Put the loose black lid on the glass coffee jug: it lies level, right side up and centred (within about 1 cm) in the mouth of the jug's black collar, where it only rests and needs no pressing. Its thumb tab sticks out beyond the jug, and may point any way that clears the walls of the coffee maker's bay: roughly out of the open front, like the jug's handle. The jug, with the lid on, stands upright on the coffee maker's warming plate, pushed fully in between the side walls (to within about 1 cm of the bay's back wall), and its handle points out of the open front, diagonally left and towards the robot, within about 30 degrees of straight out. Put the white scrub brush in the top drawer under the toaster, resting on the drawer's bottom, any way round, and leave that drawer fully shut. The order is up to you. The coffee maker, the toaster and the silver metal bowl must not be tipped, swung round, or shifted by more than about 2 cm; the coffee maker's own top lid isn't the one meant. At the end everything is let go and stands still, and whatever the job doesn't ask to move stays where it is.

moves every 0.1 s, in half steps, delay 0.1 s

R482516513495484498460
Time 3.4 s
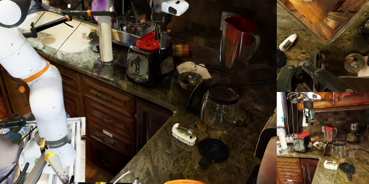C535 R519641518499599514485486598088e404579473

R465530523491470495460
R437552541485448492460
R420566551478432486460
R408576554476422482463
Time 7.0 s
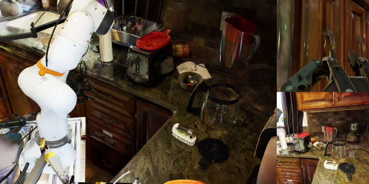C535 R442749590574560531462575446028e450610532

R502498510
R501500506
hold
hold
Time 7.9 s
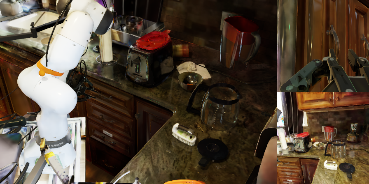C535 R442749592575558532463577447028e449611533

R529528511
R527532511
R522530509
R518528509
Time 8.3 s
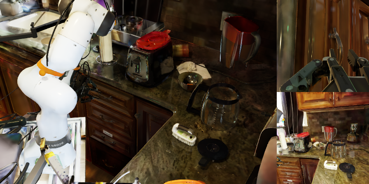C535 R447751593576557533464578448028e451613533

R515526508
R507520506
R507520506
R505518506498500505500
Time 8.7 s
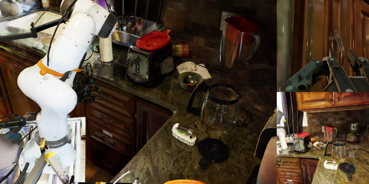C535 R450753594576556533465578448028e452615534

R508520507498498505500
R510520506498498505500
R506518504498500505500
R501516502497500508500
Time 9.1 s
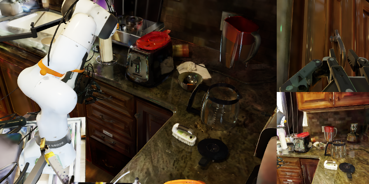C535 R452755595576556533465578448028e453616535

R496512502497500508500
R496510500497500508500
R496510500497500508500
R496510500497500508500
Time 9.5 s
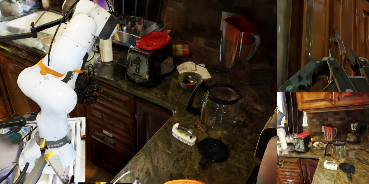C535 R452755596576556533465578448028e453616535

R497508499498500505472
R499506498497500504472
R500504500498500501475
R498502501498498501486
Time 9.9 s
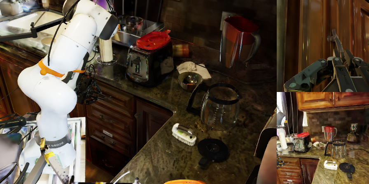C535 R452756595575558532463577448013e454616535

R498500501498498501489
R498500501498498501489
R498500501498498501489
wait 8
R491500491493498503490
R484500479488498508490
R471502463480498514490
R461502445471498518490
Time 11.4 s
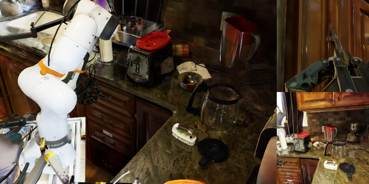C535 R452757595574559532462576447012e454616534

R446502424463498524490
R433504405457498527490
R427504397455498528490
R426504395457496527490
